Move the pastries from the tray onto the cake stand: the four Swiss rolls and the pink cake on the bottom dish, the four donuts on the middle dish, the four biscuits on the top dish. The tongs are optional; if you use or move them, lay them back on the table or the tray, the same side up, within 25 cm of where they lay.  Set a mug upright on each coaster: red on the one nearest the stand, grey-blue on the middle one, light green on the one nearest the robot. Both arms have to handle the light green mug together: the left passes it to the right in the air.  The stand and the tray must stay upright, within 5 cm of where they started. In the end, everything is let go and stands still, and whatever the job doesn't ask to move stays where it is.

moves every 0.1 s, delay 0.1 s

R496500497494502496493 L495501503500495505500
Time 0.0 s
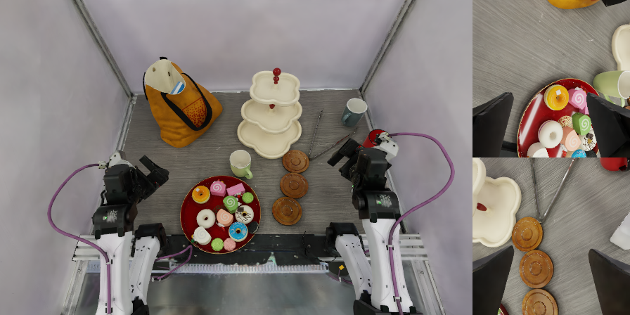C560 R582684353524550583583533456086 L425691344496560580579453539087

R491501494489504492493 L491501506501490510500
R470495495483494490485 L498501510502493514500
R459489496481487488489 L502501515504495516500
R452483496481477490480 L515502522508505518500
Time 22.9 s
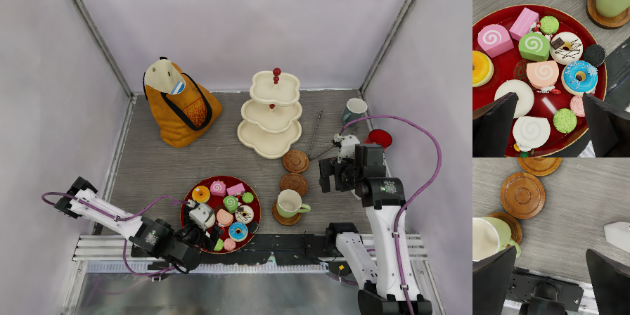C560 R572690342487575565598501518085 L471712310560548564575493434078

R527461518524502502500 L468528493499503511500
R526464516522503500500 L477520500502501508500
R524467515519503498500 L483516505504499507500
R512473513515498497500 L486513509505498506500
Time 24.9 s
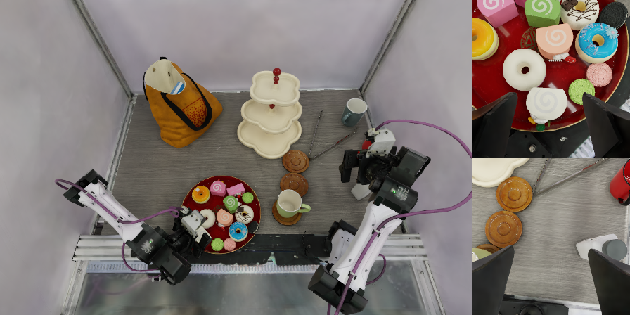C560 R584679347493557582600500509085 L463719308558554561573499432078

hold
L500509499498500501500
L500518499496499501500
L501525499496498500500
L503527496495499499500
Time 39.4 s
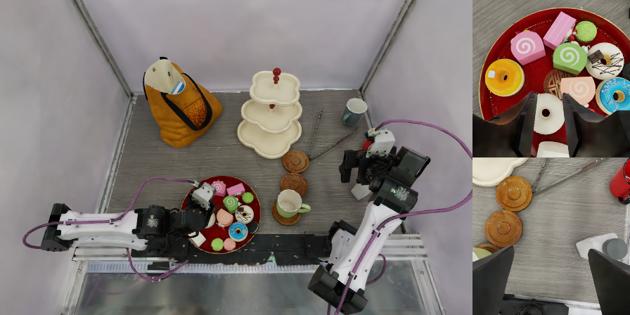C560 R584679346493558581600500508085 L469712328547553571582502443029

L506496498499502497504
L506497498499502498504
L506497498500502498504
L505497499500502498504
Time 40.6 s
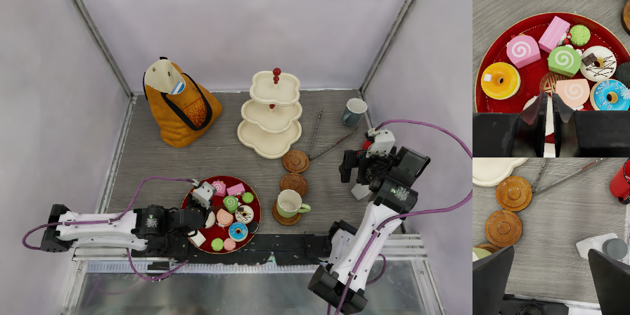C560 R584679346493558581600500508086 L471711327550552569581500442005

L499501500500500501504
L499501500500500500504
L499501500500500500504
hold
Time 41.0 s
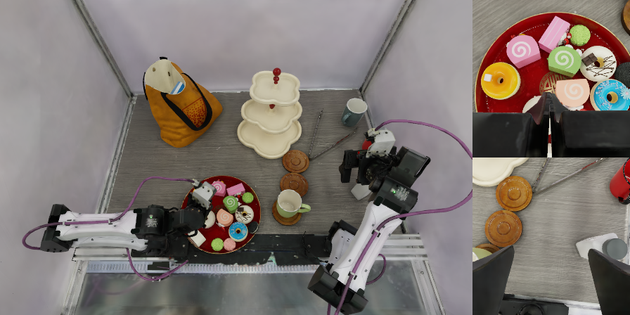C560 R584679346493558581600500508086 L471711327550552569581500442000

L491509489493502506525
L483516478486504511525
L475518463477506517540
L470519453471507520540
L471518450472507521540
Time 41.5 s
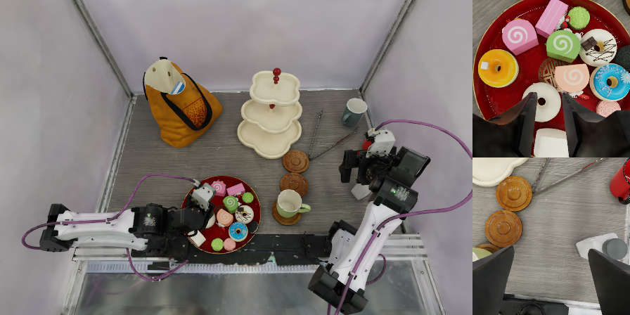C560 R584679346493558581600500508086 L467713319547569555577498436058

L472518453474507521537
L477515464481505517522
L483510475486502513512
L488506484491501508500
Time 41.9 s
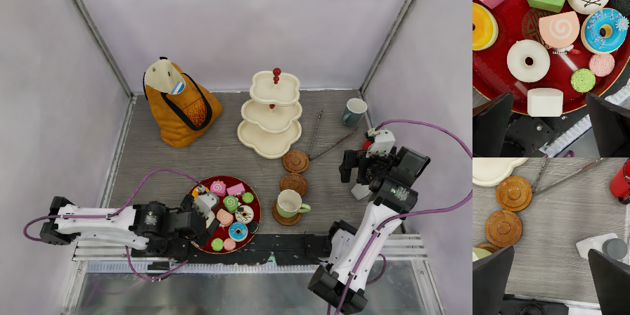C560 R584679346493558581600500508086 L463716310540582540573498432086

L491503490495500505500
L492502494497499503500
L493502496498499503500
L494501497498499502500
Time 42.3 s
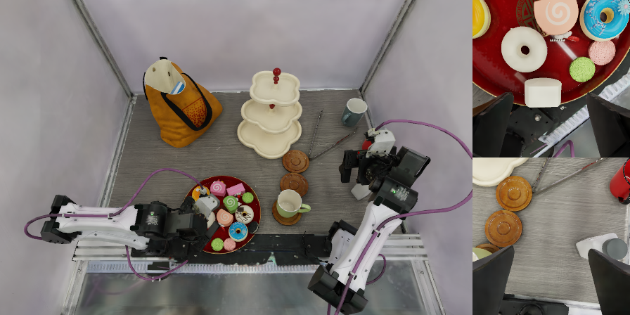C560 R584679346493558581600500508086 L462717309538585537573498431086

L495501497498499502500
L495501497
L497500498
L498500499
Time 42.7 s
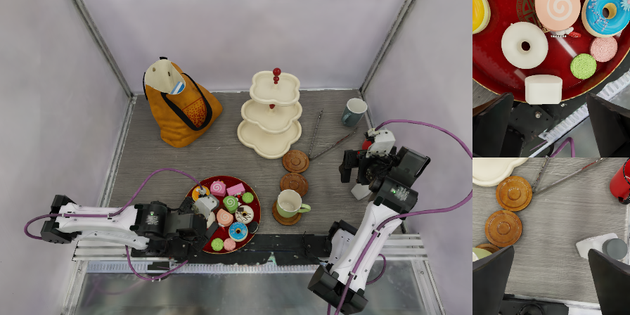C560 R584679346493558581600500508086 L461717308536586536573498432086

hold
hold
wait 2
L499509498498502502496
L497518496496505504495
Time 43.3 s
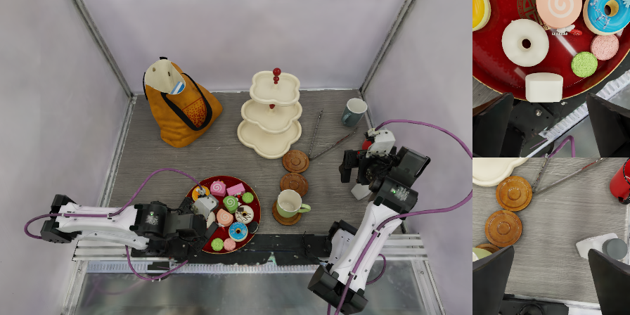C560 R584679346493558581600500508086 L461717308536586536573497432086

L495528496496505505492
L493537498496505506495
L495539500498504505500
L500536502499502502500
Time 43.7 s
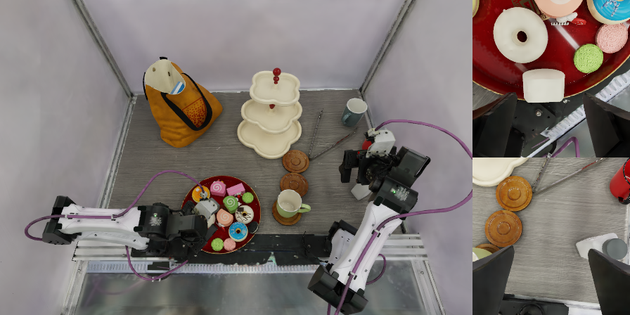C560 R584679346493558581600500508086 L458726306532590531571498430078

L502532502
L502529502
L500526502501502501500
L498524502501502502500
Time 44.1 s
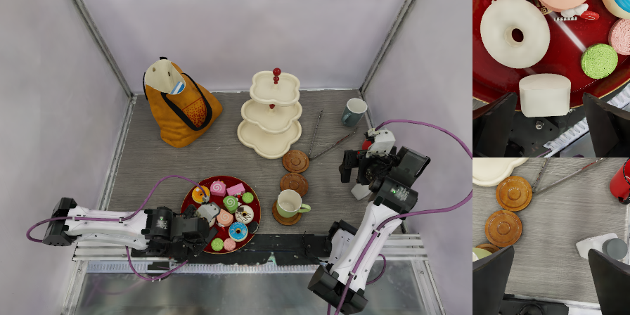C560 R584679346493558581600500508086 L458732306532590530571498430078

L497518503
L497513502
L498509502
L498509502
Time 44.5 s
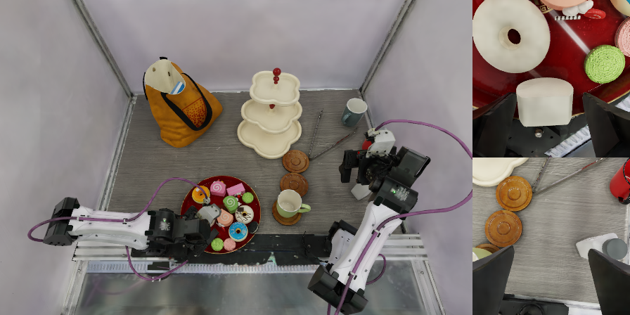C560 R584679346493558581600500508086 L458734306531590530571499429078

L497509503
L497509502
L497507502500501501494
L499504501500501501494
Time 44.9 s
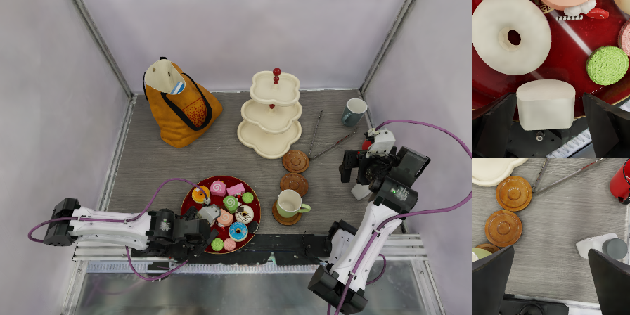C560 R584679346493558581600500508086 L457736306531590530570500429077

L500502501500500500487
L500501500500500500487
L499501500500500500487
L499500500500500501487
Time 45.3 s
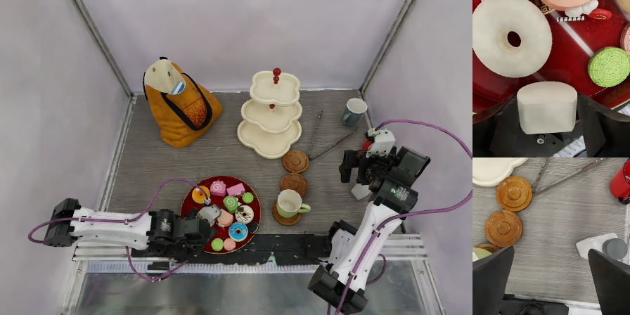C560 R584679346493558581600500508086 L458737307531590530570500429060

L499500500500500500487
L500500500500500500487
L500500500500500500487
L500500500500500500487
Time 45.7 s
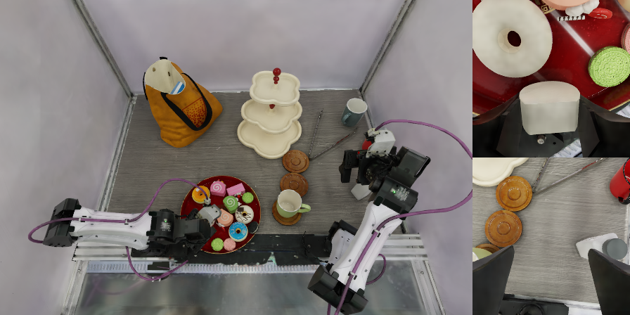C560 R584679346493558581600500508086 L458737307531590530570500428055

L500500500500500500494
L500500500500500500494
L500500500500500500494
L500500500500500500504
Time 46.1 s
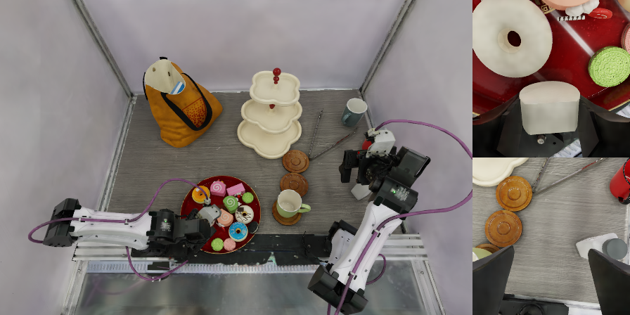C560 R584679346493558581600500508086 L458737307531590530570500428055

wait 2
L496493500500500502506
L492486500500500503500
L492477500500500504500
L493469500500500503500
L495464500
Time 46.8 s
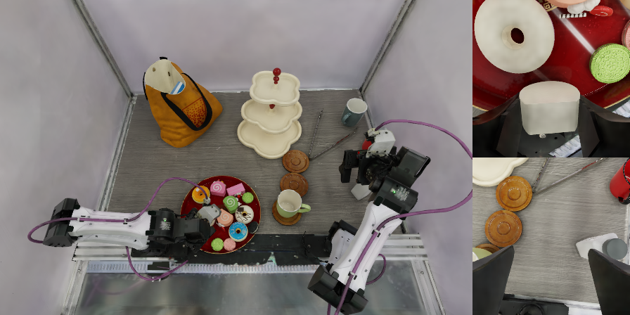C560 R584680346493558581600500508086 L457733307529591530570501428055

L497461500500502502500
L503463506502505499500
L508466513504508496500
L515468531508509491500
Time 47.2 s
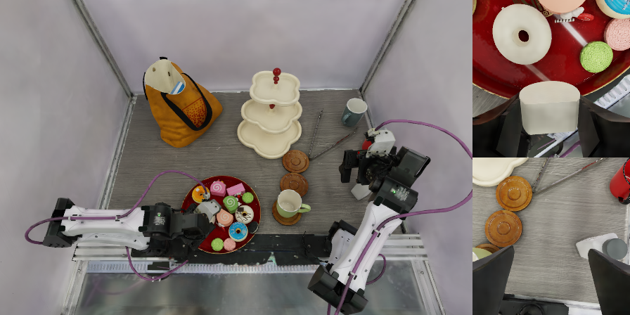C560 R584680346493558581600500508086 L459723308531590530568501427055

L523466546512512487500
L532465562517512481500
L540464570520514477500
L542466574523514475500
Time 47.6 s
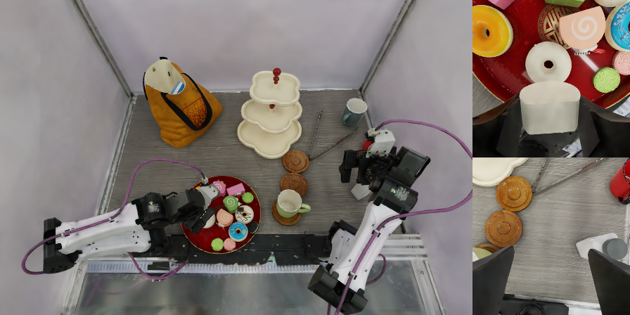C560 R584680346493558581600500508086 L462717325541582539569500427056

L540471575523513476500
L537479570522513478500
L535482567521512480500
L534481563521512480500
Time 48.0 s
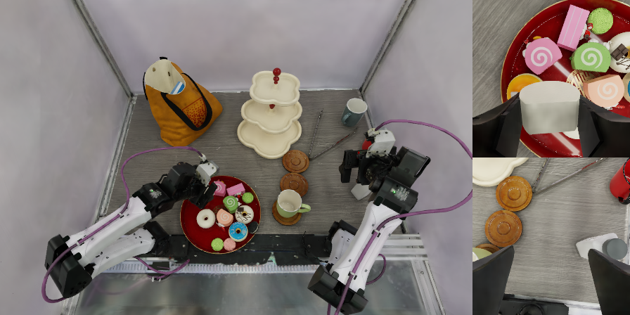C560 R584680346493558581600500508086 L467715346554568549567500426056

L533478562522511479500
L531477560522511479500
L530475560522510479500
L530475558521510480500
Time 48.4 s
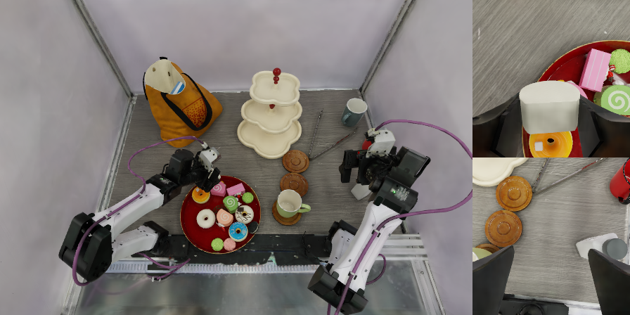C560 R584680346493558581600500508086 L472717364565555553564499423056

L529475557521509480500
L528473557521509480500
L528469559522509479500
L528464564523509478500
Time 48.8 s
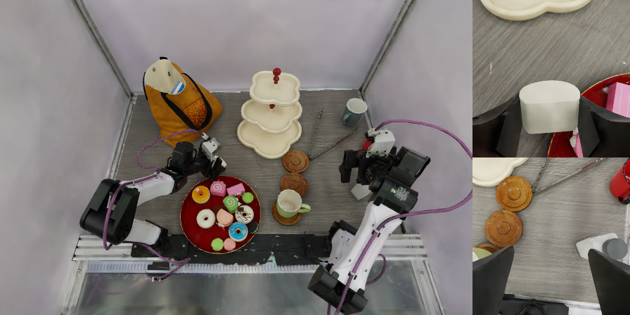C560 R584680346493558581600500508086 L477723378573543554561497421056

L529460567524509477500
L529461569524508476500
L529465569522508475500
L526470566520508477500
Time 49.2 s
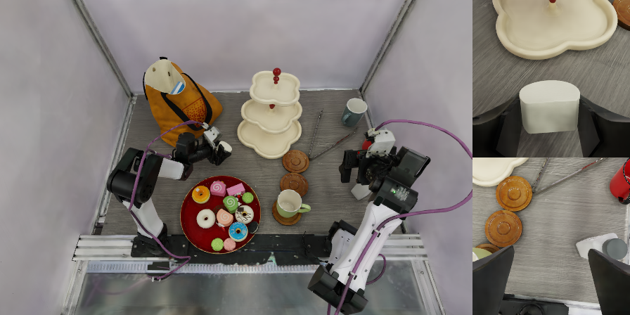C560 R584680346493558581600500508086 L483723398580523555557498418056

L524473562518507478500
L518475549515506483500
L515478539512505486500
L510478522509504490500
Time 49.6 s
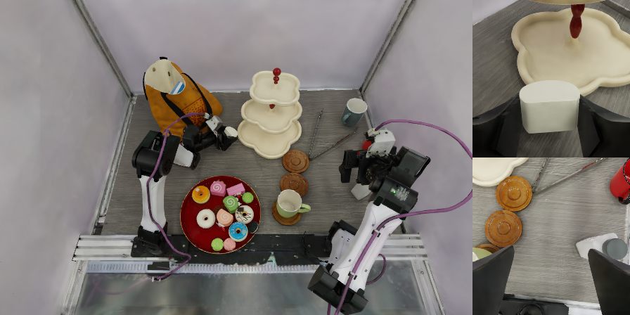C560 R584680346493558581600500508086 L488725415584505554555498416056

L508478512507503493500
L505479505506503495500
L505480504505502496500
L504482504505502496500
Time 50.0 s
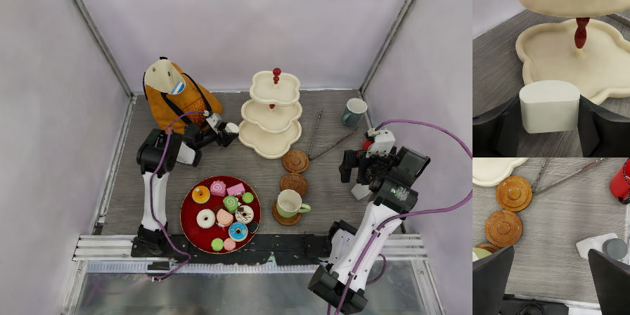C560 R584680346493558581600500508086 L489724417584501554554499416056

L504482504504502496500
L504484504504502497500
L503490503502501498500
L501496501
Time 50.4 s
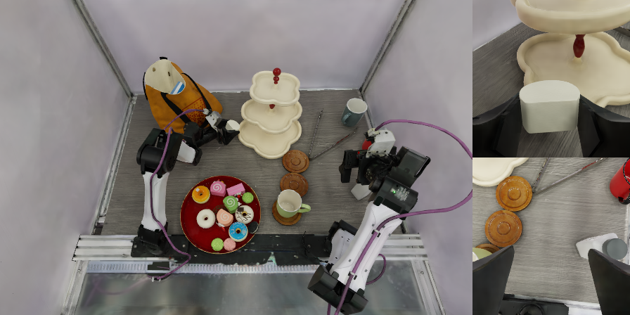C560 R584680346493558581600500508086 L490719418585496552552500415056

hold
hold
hold
L507505506
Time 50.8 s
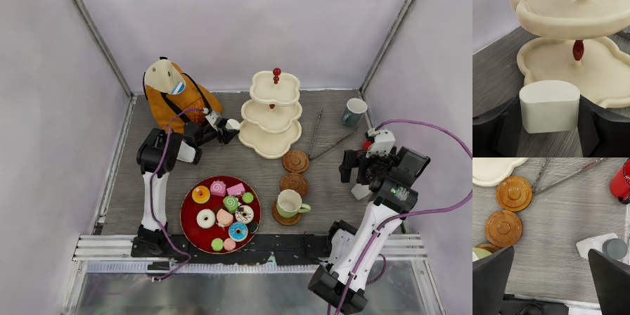C560 R584680346493558581600500508086 L490719418585496552552500415056

L515509511499499501500
L524512516
L529518516496498502500
L532521514495499502500
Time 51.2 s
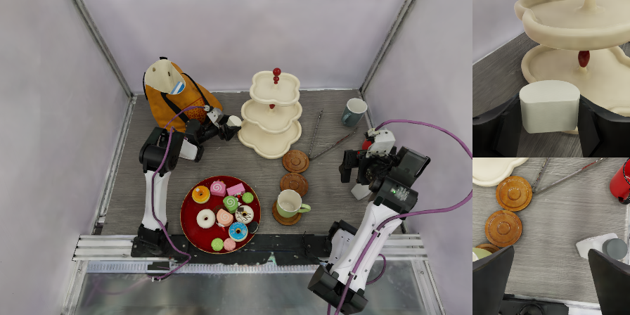C560 R584680346493558581600500508086 L494718423585494552552502415056

L531522514495499502500
L526523514496498502500
L523524514496497502500
L520526511496497502500
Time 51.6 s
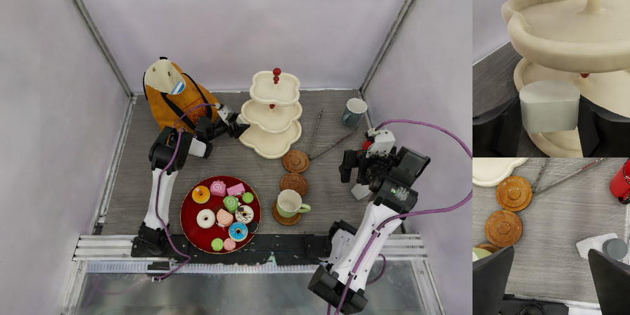C560 R584680346493558581600500508086 L502722427586494551551502414056

L519526508497498502500
L515525506497498502500
L513523505497499502500
L509517503497498502500
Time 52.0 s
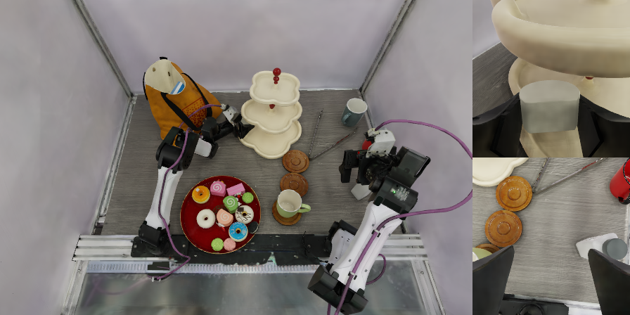C560 R584680346493558581600500508086 L506727429586494551551501414056

L507512501497498502500
L506510499497498502500
L506509499498499502500
L506509499498499502500
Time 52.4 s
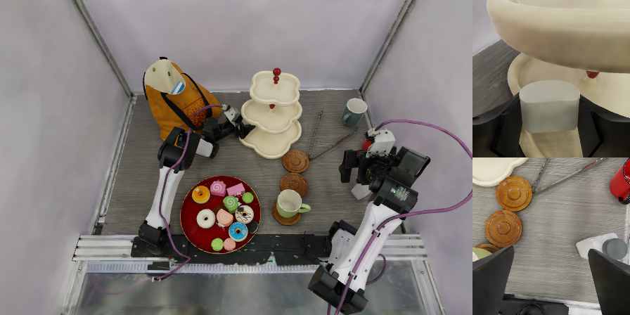C560 R584680346493558581600500508086 L507728430586494551551501414056

L506509499498499502500
L505509499498499502525
L503508499498499502525
L500506500499499502519
L498503501
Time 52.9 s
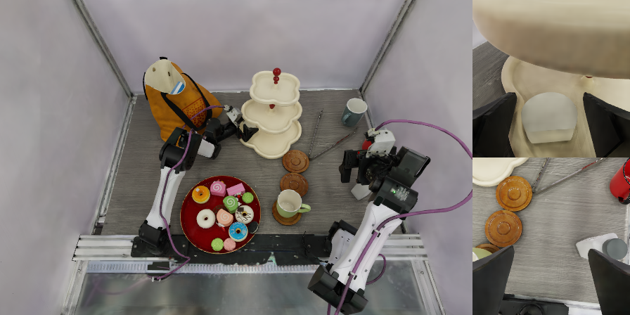C560 R584680346493558581600500508086 L509729429585497552552499415080

L498501501
hold
hold
hold
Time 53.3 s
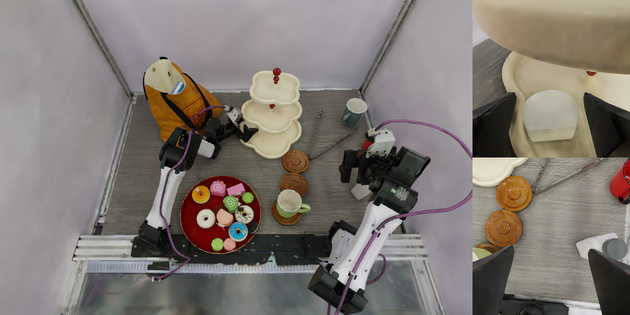C560 R584680346493558581600500508086 L509730430585497552552500415080

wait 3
L493492495
L487486491500501499500
L481479486
L477466484
L472456484502502499500
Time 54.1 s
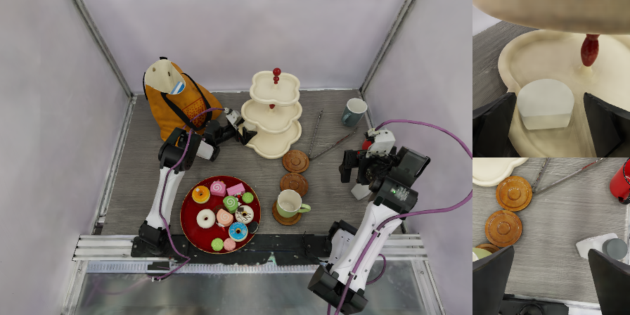C560 R584680346493558581600500508086 L504730425585501553553498415080

L471449484503502498500
L472451482503501499500
L474459480501500500500
L476476471497498505500
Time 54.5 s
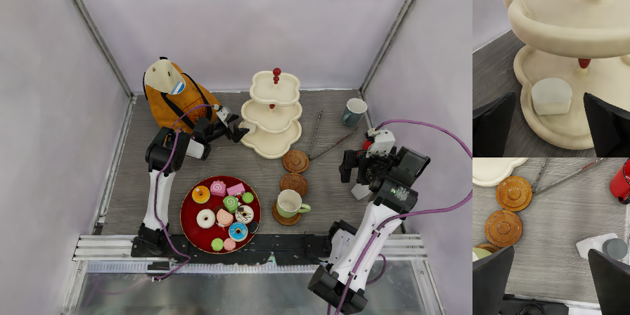C560 R584680346493558581600500508086 L497719422584499554554499416080

L476488463493495509500
L472499447489493515500
L468504437486490519500
L466509426484488521500
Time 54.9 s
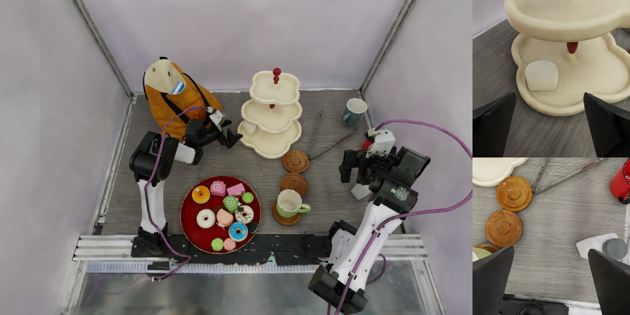C560 R584680346493558581600500508086 L488717409581514558558498419080

L469514420482488523500
L472521417480489523500
L472527418478489523500
L470530421478488522500
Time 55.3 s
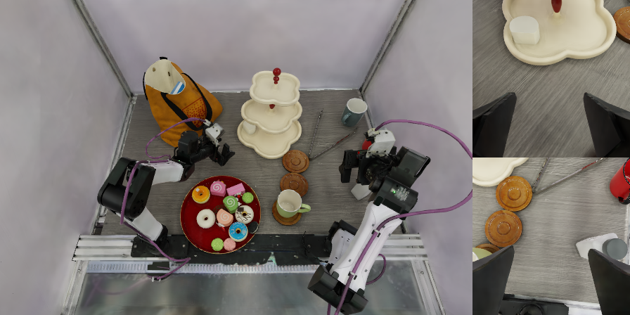C560 R584680346493558581600500508086 L481716385570536562566500425080

L469532422478488522500
L471530427479489520500
L473527432480489517500
L480521447485492512500
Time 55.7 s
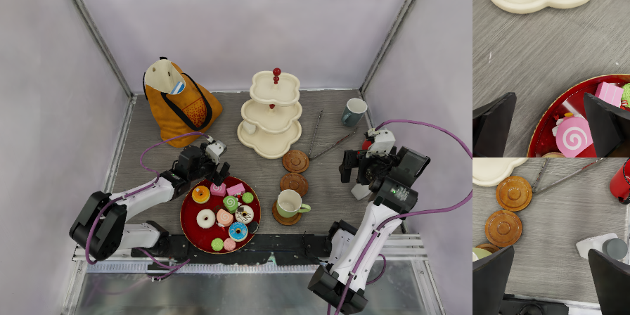C560 R584680346493558581600500508086 L477718364559555560570502429080

L487516458489495508500
L490514474492496505500
L492513484494496503500
L492512491495496502500
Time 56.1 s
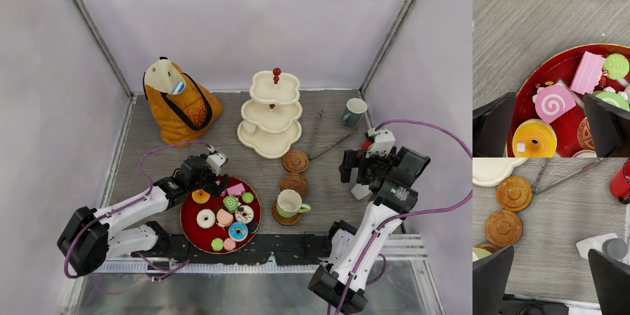C560 R584680346493558581600500508086 L475719356554562557571502430080

L494510493496497501500
L496509493496498500500
L497508494497498499500
L498506494497498499500
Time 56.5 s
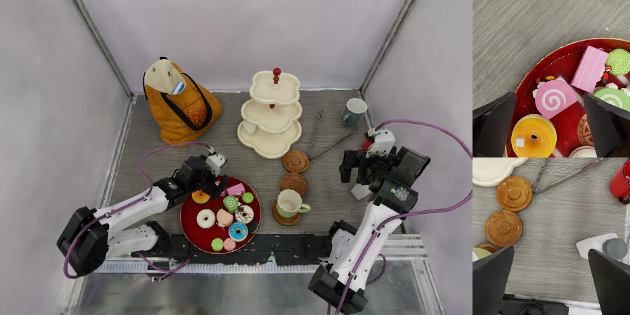C560 R584680346493558581600500508086 L474721355552564556573502431080

L499503497
hold
hold
hold
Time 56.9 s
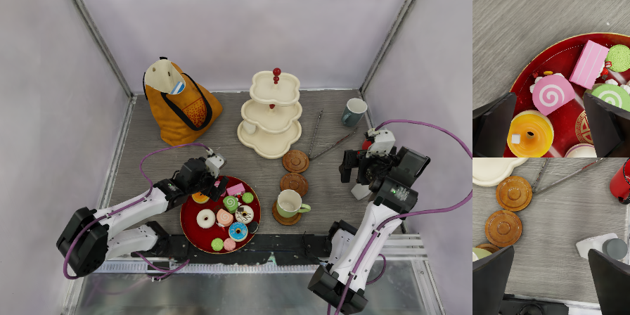C560 R584680346493558581600500508086 L473722354552565556574500432080

hold
L505503504505501497500
L509506507509501493500
L509515507509501493500
L508517508507501495500
